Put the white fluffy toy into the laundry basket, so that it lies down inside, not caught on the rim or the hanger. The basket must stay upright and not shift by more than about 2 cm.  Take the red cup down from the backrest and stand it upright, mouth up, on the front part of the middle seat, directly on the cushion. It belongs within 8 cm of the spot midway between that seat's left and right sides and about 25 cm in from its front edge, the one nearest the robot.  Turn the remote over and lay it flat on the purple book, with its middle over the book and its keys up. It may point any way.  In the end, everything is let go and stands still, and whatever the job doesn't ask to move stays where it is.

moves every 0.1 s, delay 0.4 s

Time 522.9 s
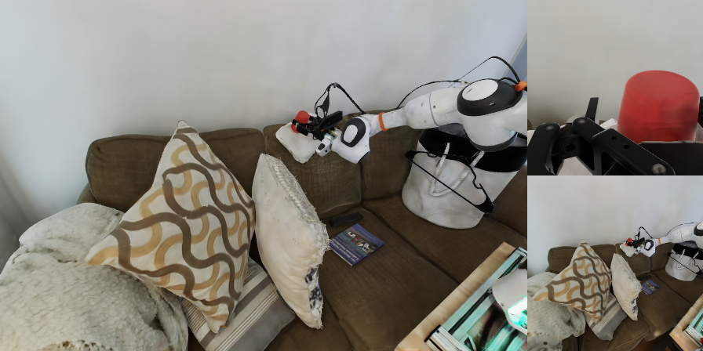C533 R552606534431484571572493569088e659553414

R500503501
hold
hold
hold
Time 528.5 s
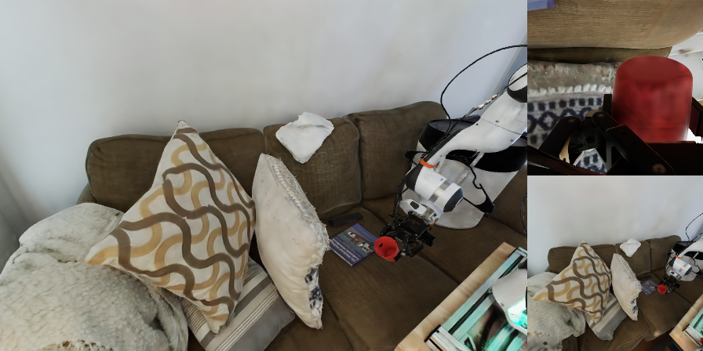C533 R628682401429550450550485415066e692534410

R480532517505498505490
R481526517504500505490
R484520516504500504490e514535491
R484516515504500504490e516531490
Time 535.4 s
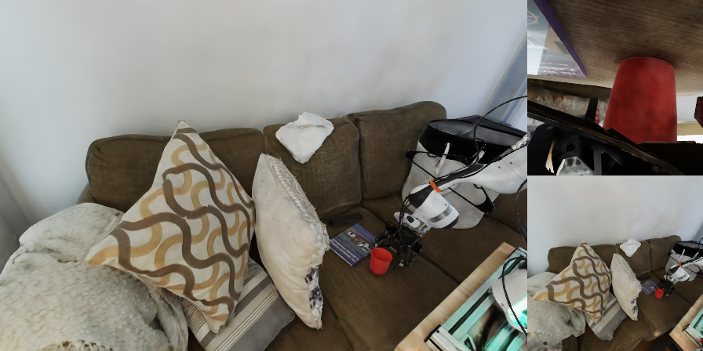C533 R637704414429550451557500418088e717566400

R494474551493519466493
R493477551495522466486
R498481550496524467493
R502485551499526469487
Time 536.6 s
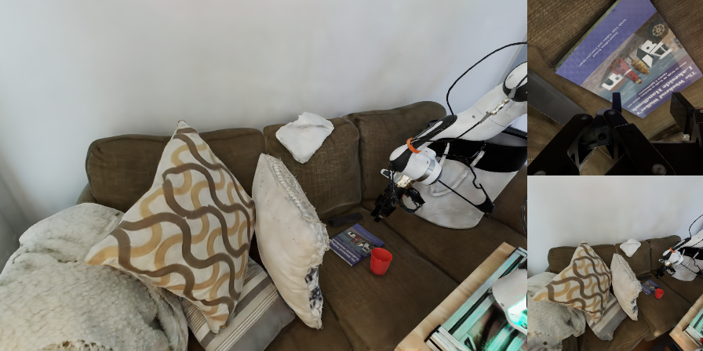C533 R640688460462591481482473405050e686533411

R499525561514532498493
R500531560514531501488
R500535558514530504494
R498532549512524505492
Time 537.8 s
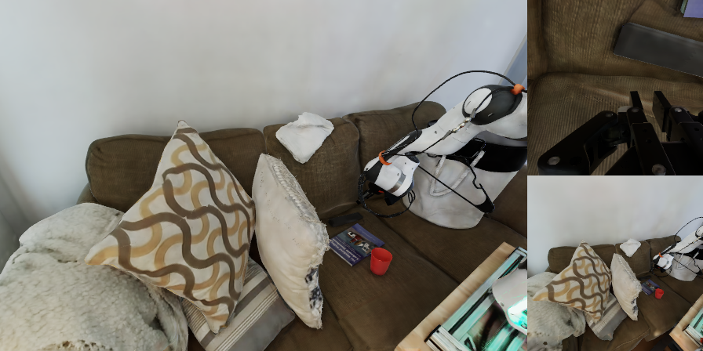C533 R638696496477592531421501439018e671550415

R502507503
R502505502
hold
hold
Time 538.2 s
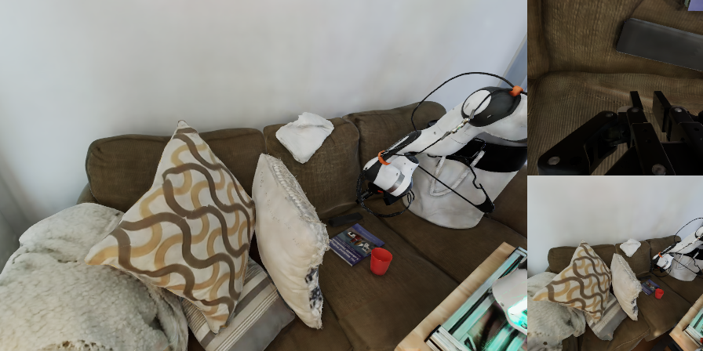C533 R638697498476592532419500441018e672552415

R499497500
R499497499
R500498498
R500498498
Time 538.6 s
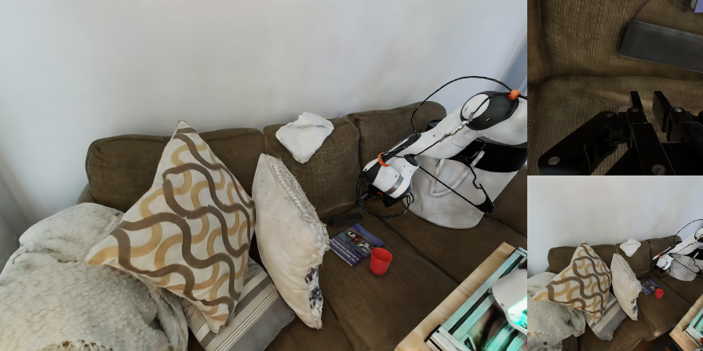C533 R638699499476591533419500442018e672554415

R501498498
R501498498
R501498498
R501498498
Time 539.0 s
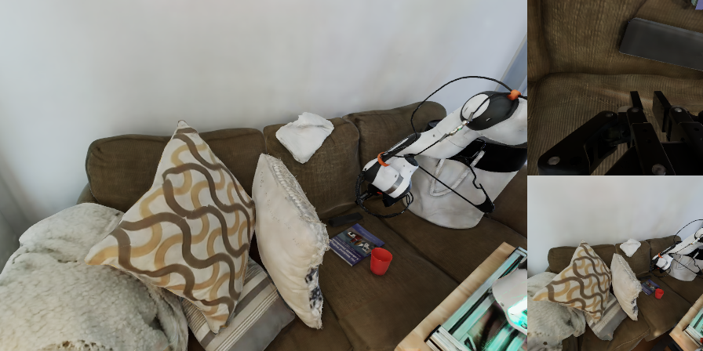C533 R638698499476591533419500441018e672554415

R501499498
R501499498
R501498498
R501499498
R501499498
R500499498
R500500498
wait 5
R499506502
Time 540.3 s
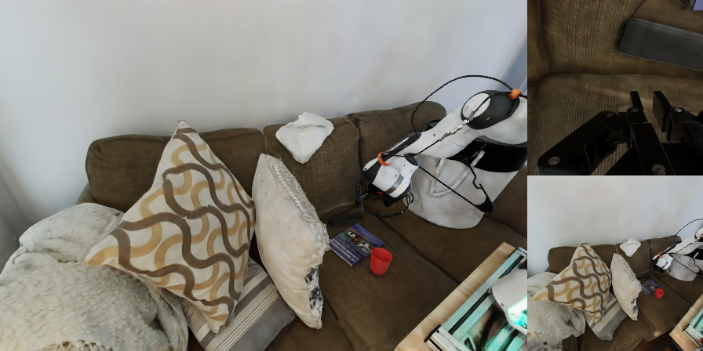C533 R638698498476591533419500441018e672554415

R497511504
R493524508
R489536512
R487544516
R487547518
R489544518
R491540517
R494534515
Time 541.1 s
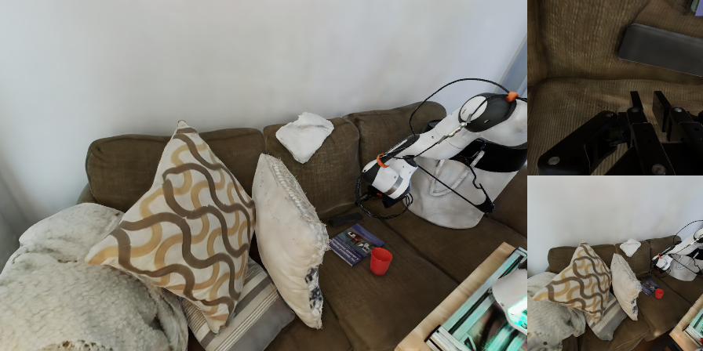C533 R637703498476592532420499440018e670558415

R496530514
R497524512
R497520510
R497516508
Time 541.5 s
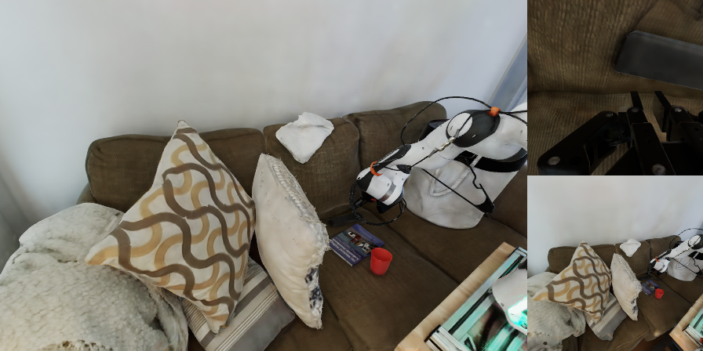C533 R635711500476592532420500440018e667567414

R496513506
R497512505
R497511505
R497510504
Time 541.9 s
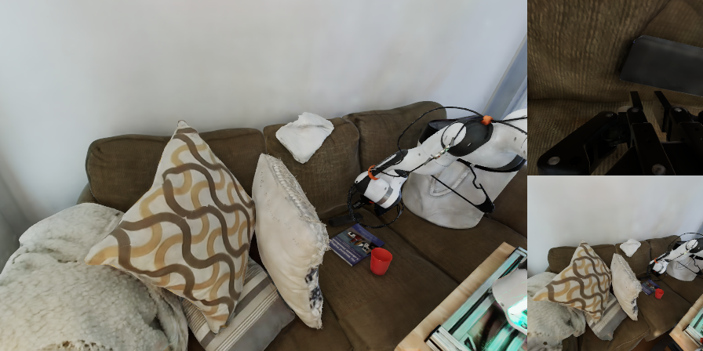C533 R635716502476591532420500441018e666573413

R497510504
R498509504
R499507504
R501504504
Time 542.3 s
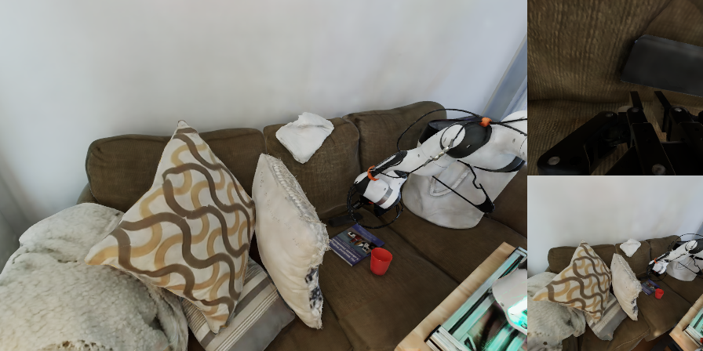C533 R635716502476591533419500441018e665574413

R500502504
R500501504
R500501503
R500501503
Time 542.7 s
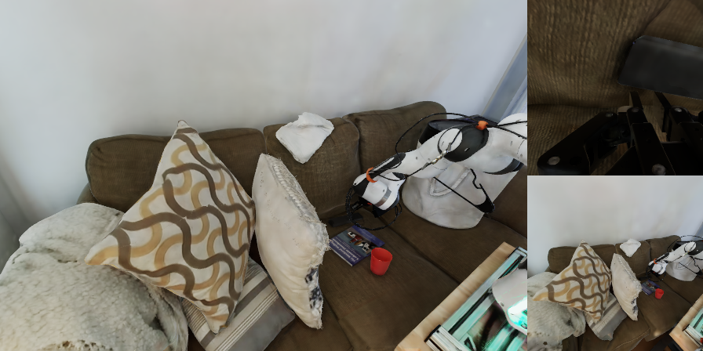C533 R634718502476591532419499441018e664576412

R501499502
R502497501
R505497496
R507497492
R509497490
R510497488
R510497488
R510498488
R510498488
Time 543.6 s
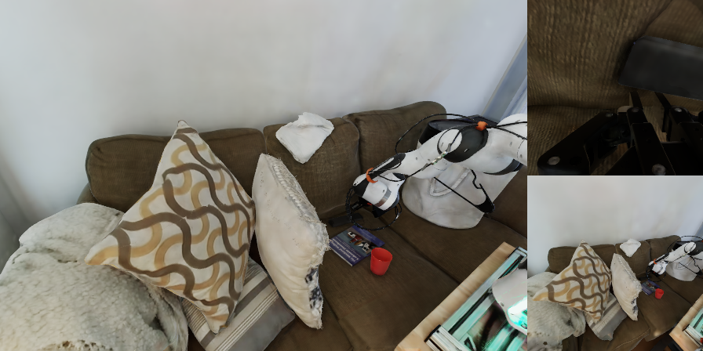C533 R634718502476591532419500441018e664576412

R510498488
R510498488
R510498488
R509498488
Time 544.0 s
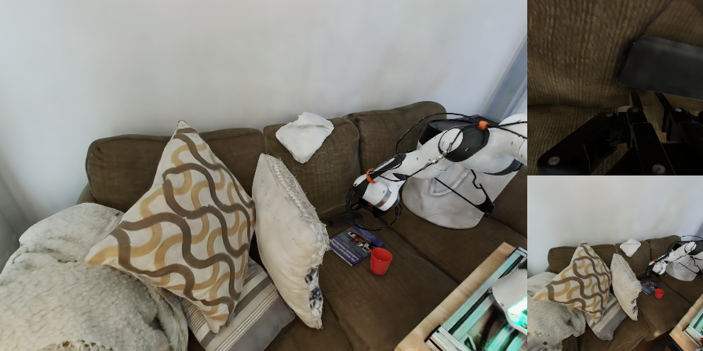C533 R634718502476591533419500442018e665576412

R509498488
R509498488
R509498488
R510497488
R510496487
R510495487
R510495487
R510495487
R510495487
R510495487
R510495487
R510495487
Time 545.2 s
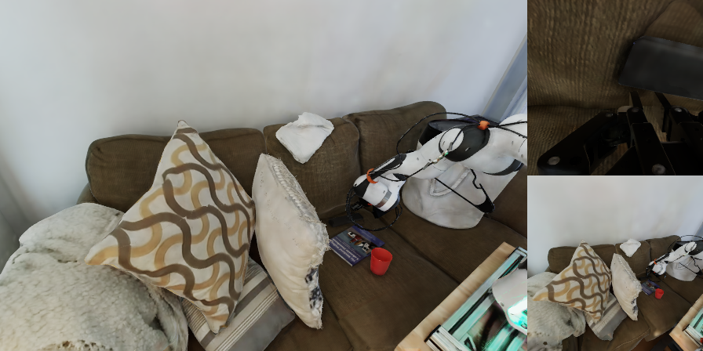C533 R634718502476591534418500442018e665576412

R510495487
R509495488
R509495488
R509495488
R509495488
R508496488
R505498488
R497500488
R491501489
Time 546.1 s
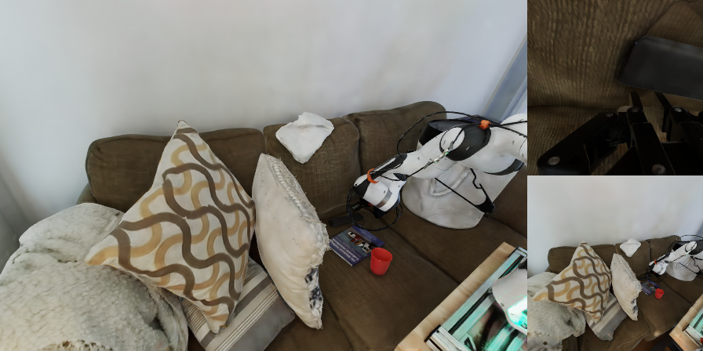C533 R635718502476591534419500442018e666576412

R490502491
R491504493
R495505494
R497505496
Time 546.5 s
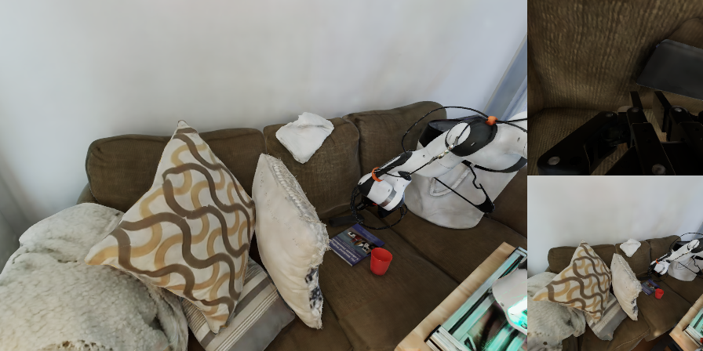C533 R639716501476591534419501442018e670573413

R498505497
R499505497
R500505497
R500505498
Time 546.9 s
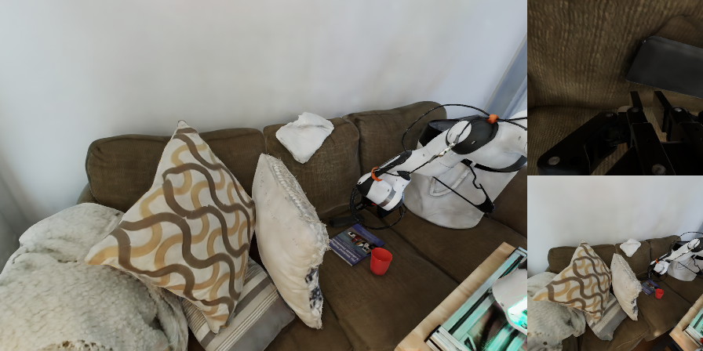C533 R637716500476591534419500441018e669572413

R500504498
R500499499
R500494500
R500483501499498499500
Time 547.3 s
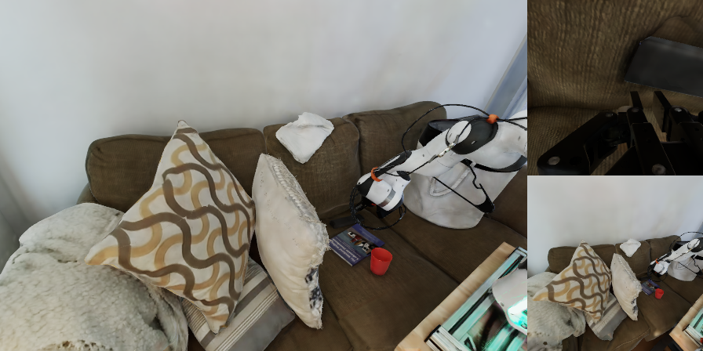C533 R637716499475591533419500441018e669572413

R501472503499496499500
R504468500499483498510
R509467498499471498510
R515471493499458498518
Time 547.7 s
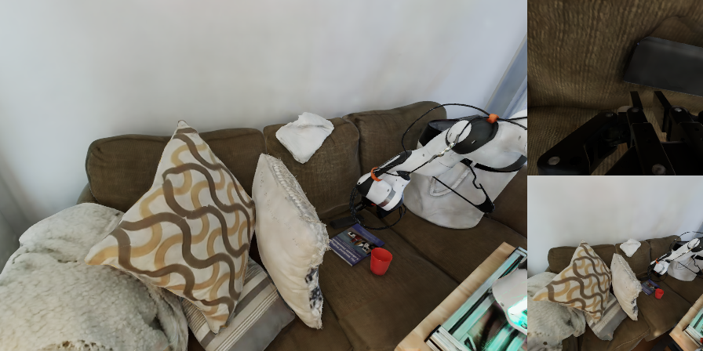C533 R636715499475591533420500441018e669571413

R519475489498451498510
R519478487499447498519
R517479488499445498510
R514480489500445498518
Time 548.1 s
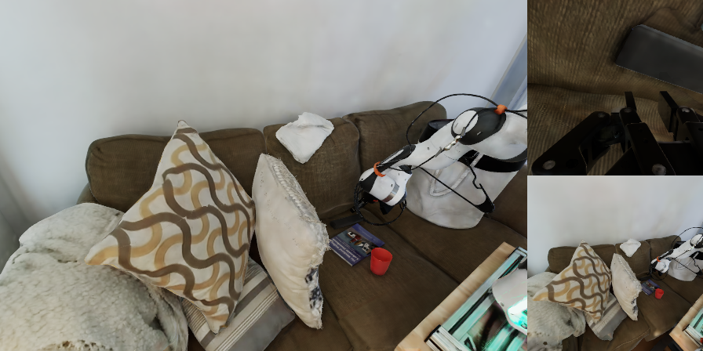C533 R635709496471592525437501422029e674563414

R512481491500445498509
R510484499501456499512
R510487505501466499500
R508492511502480500500
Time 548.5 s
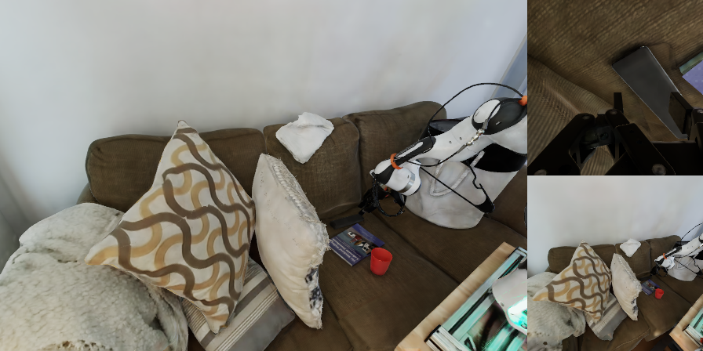C533 R640705490465593506482499402049e684558414

R507495514502490500500
R506496516502496500500
R506496517
R506496518
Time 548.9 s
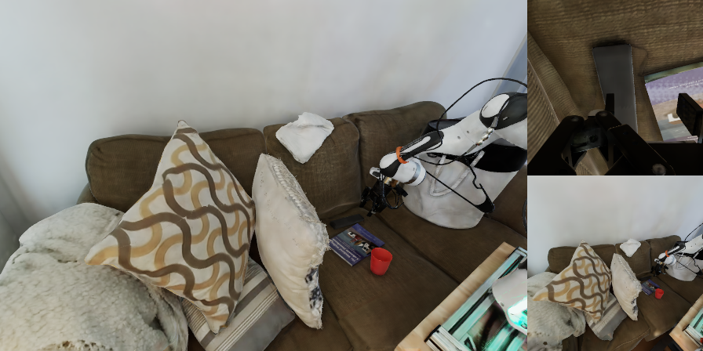C533 R642701483467594488531498405062e686555414

R506496518
R505497518
R503499515
R501501510
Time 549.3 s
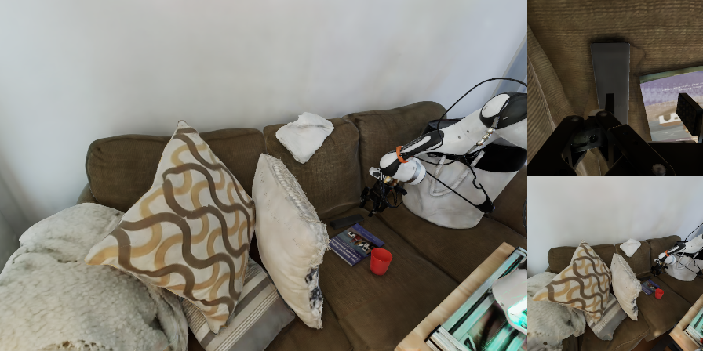C533 R642701483468594487534499406062e686555414

R499503505
R499504501
R499503500
hold
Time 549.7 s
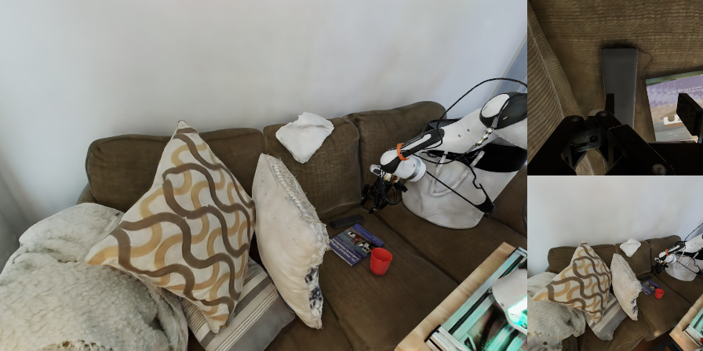C533 R643699487468594488534499406062e686555414

hold
hold
hold
hold
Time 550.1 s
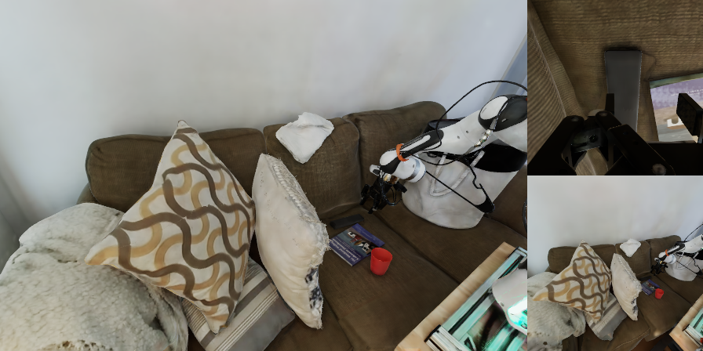C533 R643700487468594488534500406062e686557414

hold
R498503500
R496508501
R491518502500498500500
R487529504
R485536506500497500500
R485540507500497499500
R490538508
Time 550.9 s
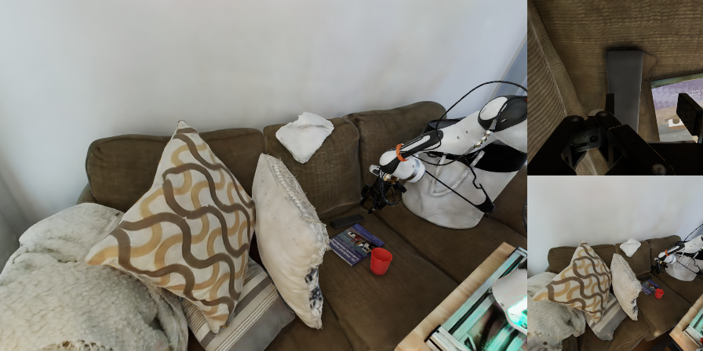C533 R643701488468594488534500406062e685559414

R494534508
R498529508
R501524507
R502518506
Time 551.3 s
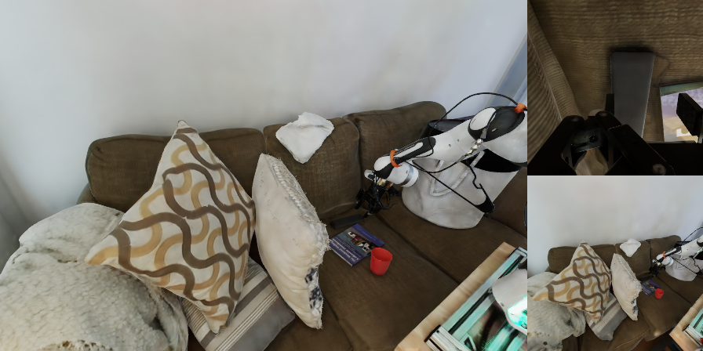C533 R639709488467594487537500407062e682566414

R501514504
R500509503e486512498
R499506502e487507499
R499504502
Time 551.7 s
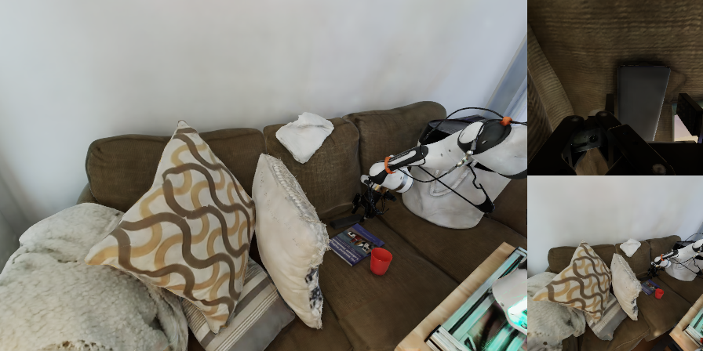C533 R638716489467594487537500407062e679575412

R498502502
R499502501
R499502500
R499503500
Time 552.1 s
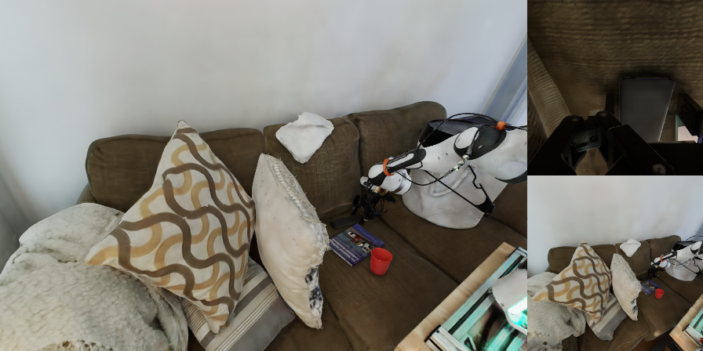C533 R638719489468594487537500407062e677578411

R499502500
hold
hold
hold
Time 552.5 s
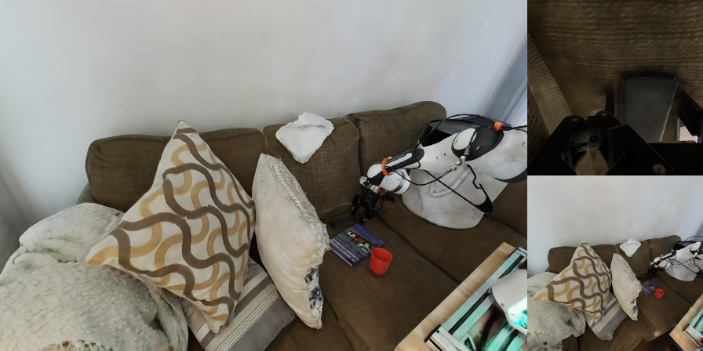C533 R638719490468594487537500407062e676579411

R500501500500500501460
R500501500500500501460
R500500500500500501460
R500502501502500500460
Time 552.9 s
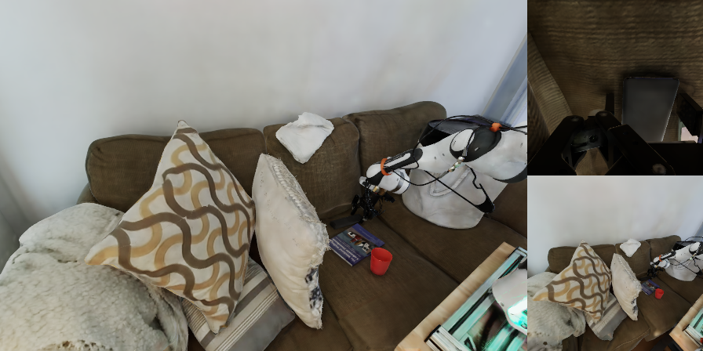C533 R638719490469594487537500407062e675579411

R500503500501500500460
R500503500501501500460
R500502500501501500460
R500502500
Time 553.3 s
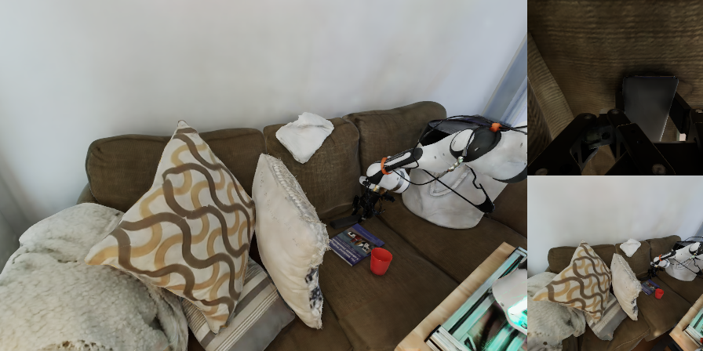C533 R638719490468594486538499407046e675579411

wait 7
R500499500
R500496500
R503488499
R505480498
R512468491
R518456484
R525446470498501500490
R529440456495502500490
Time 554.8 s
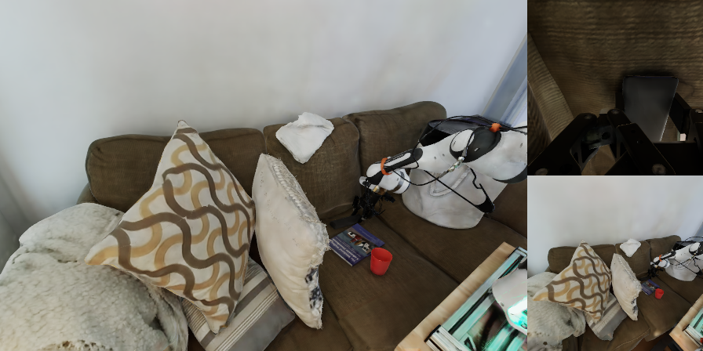C533 R638719490468594486538499407046e675578411

R523439445489509501490e532410502
R515439438483516501490
R500441438474527500490
R490443440467535499490
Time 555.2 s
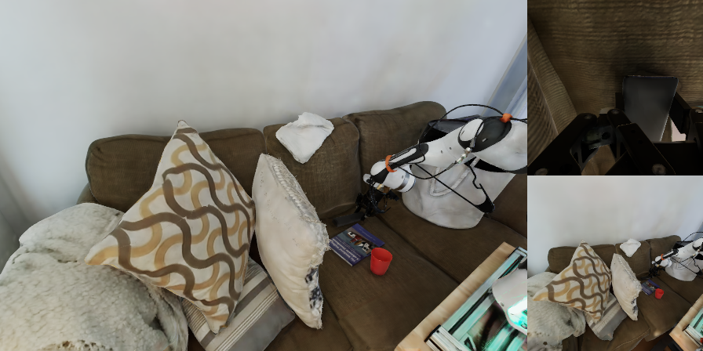C533 R641713489468594490536502407046e680570413

R481444444461541499490
R477446449457544499490
R477449453455545498490
R477452456454545497490
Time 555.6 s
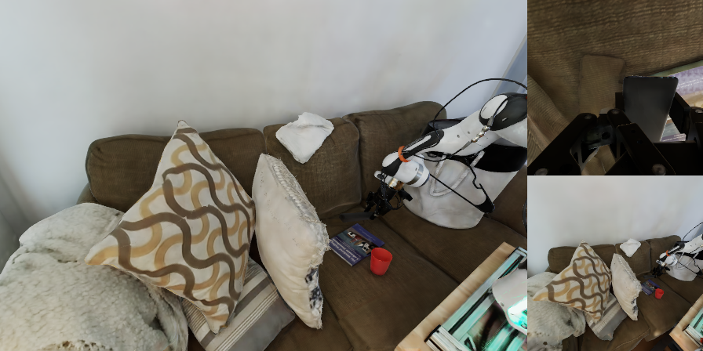C533 R645702477462591482518488402046e686554414

R477455459452544497490
R477457462451543497490
R478460465450541498490
R479461468449540499490
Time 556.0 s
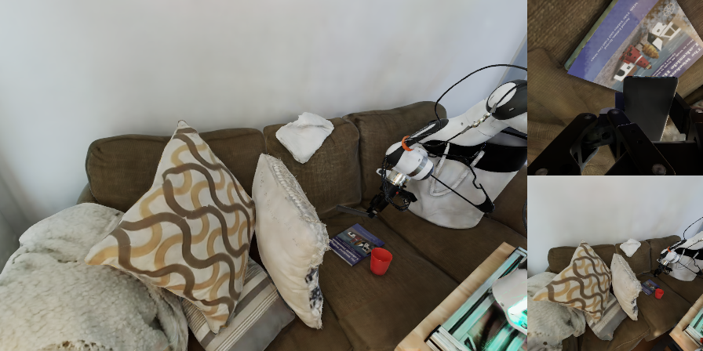C533 R637690465449579466476449417046e687546413

R480464472447539500490
R480468475446539502490
R481473479445537503490
R481477481444536505490
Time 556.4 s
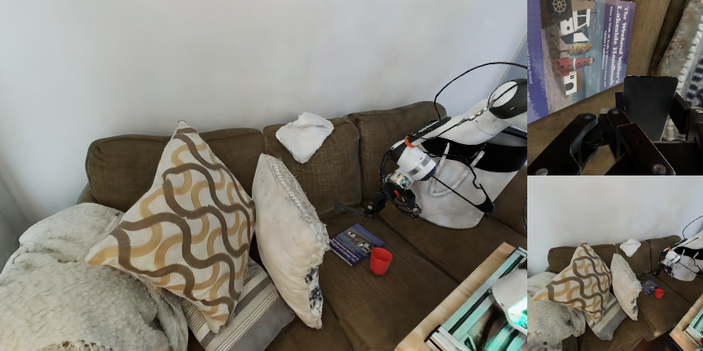C533 R629683456433562459448421466046e687545413

R481480485443534508490
R481482488443533510490
R482484492443531512490
R482485495442530515490
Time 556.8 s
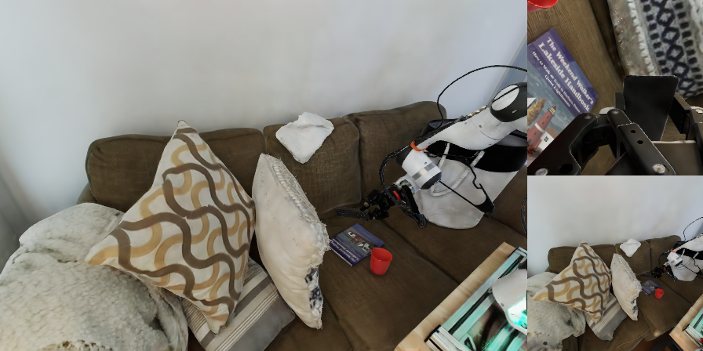C533 R622677451416541464448420531046e691548413

R484484498447526516490
R485484500452523517490
R489482501463517516490
R492480502472512514490
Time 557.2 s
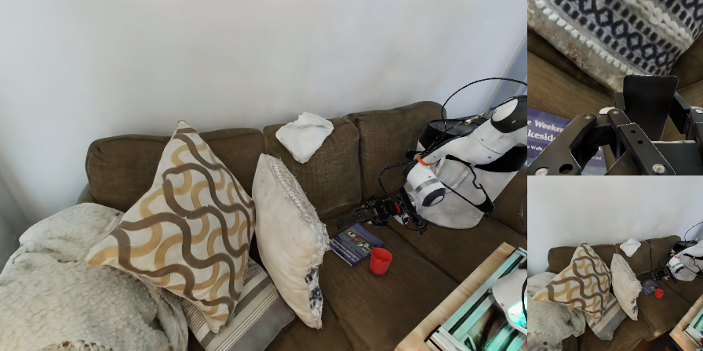C533 R616678448403516483477455586046e696557411

R495478503482507510490
R497477503489503507490
R498476503493501506490
R499477502495500505490
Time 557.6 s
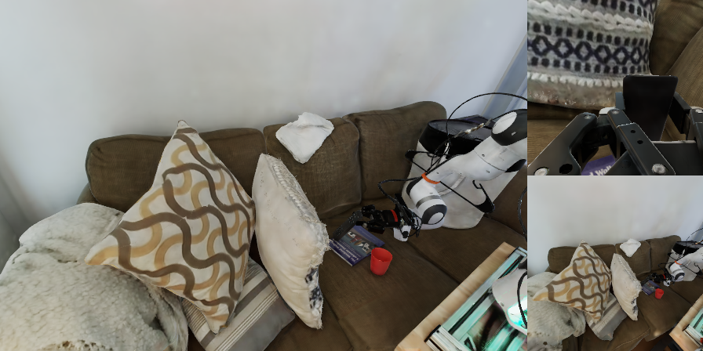C533 R612679447400502499499488599046e700565410

R499478501495500505490
R500478500495500505490
R501481499496500504490
R501486498498499502490e501489501
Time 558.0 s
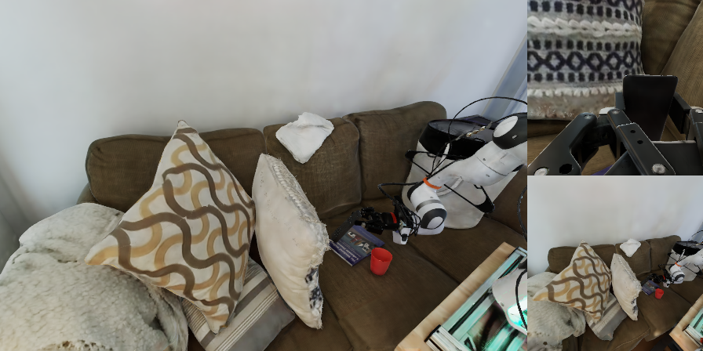C533 R611679448400499504504496600046e701568409

R501491497e499490502
R500495497
R500499497
R500501497
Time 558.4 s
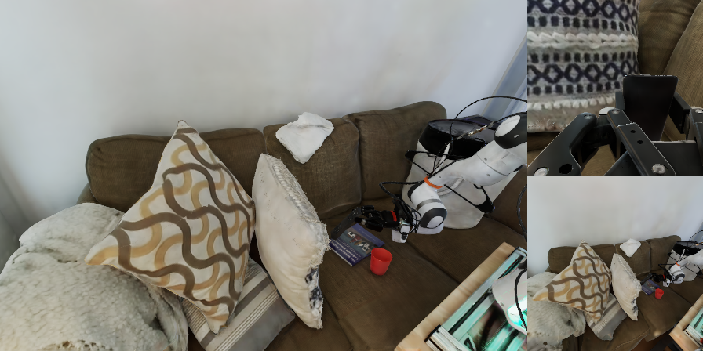C533 R611675449400495505505500600046e702567408

R500503498
R500504499
R500504500
R499503500
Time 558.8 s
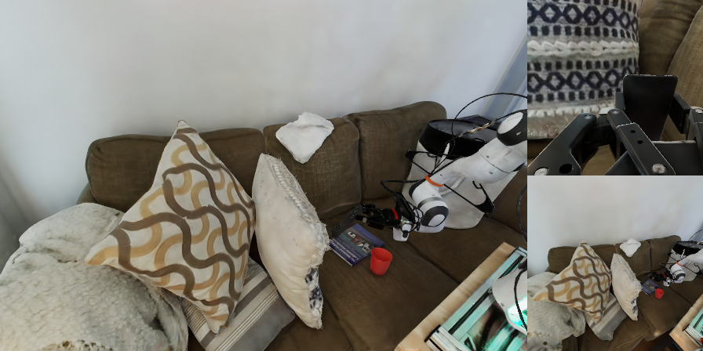C533 R611673448400494504504500600046e703565408

R498502501
R499501501
hold
R501501502
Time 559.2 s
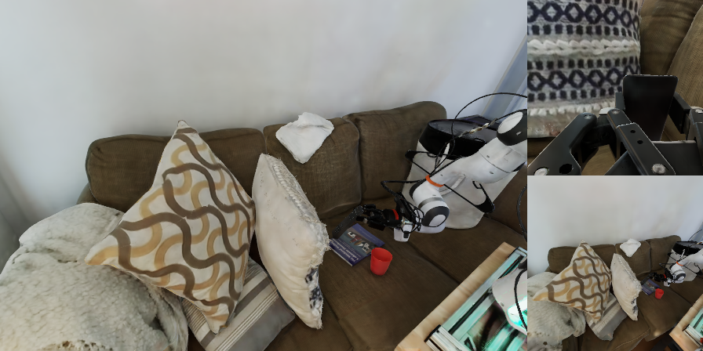C533 R612673448400495504504501600046e702565409

R501501502
hold
hold
hold
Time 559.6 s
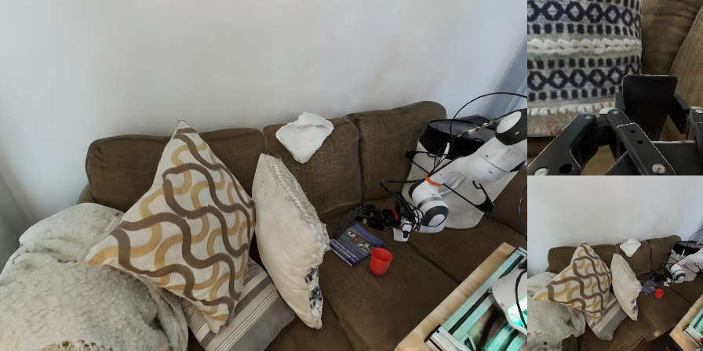C533 R611673447400495503503501600046e702564409

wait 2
R499505500
R499508500
R500515500
R502521500500501499490
R509525499499501496490
R516527499499501494490e494507501
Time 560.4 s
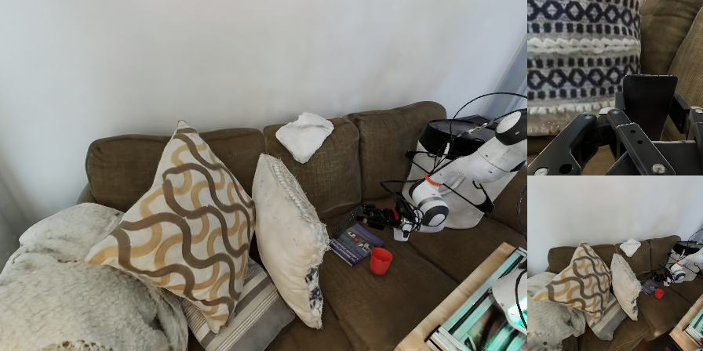C533 R612674448400495503503500600046e702565409

R522527500499500491490e495501502
R525526501500500489490
R525524501500500489490
R527527500500500487490
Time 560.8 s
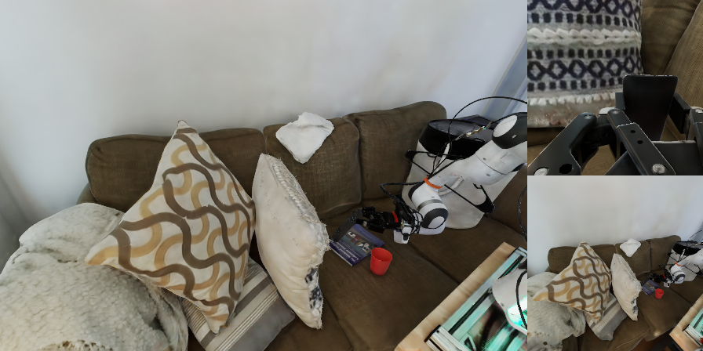C533 R613678447400497504504500600046e701567409

R528532499499500485490
R528536499499500484490
R525539499499500483490
R524541498499500483490
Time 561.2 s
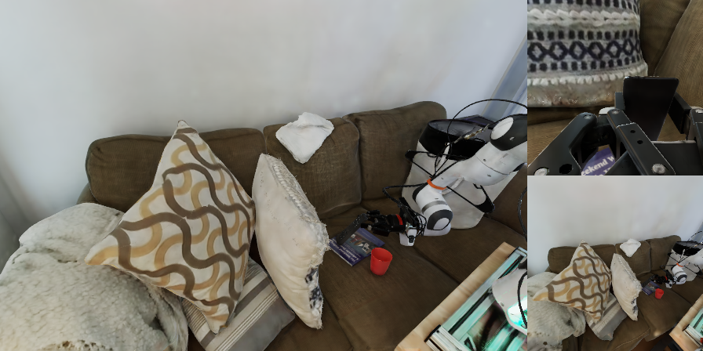C533 R620683447400503504504500600046e700567409

R521544498499499483490
R519545498499499483490e486505504
R516546497499499483490e484508505
R514547497499499484490
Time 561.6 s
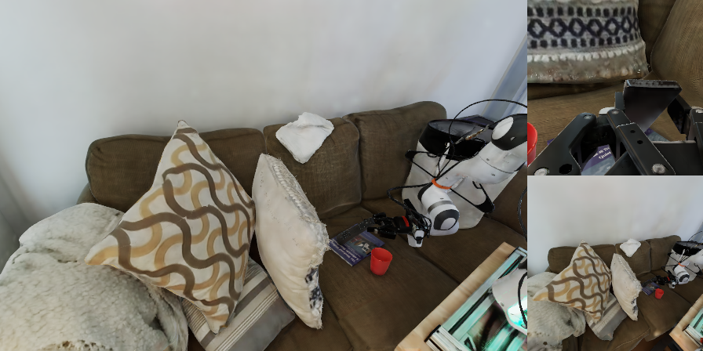C533 R628689448401513504505500600046e701566409

R511545496499500485490
R509543496499500486490
R507537496499501488490
R506531495499501491490
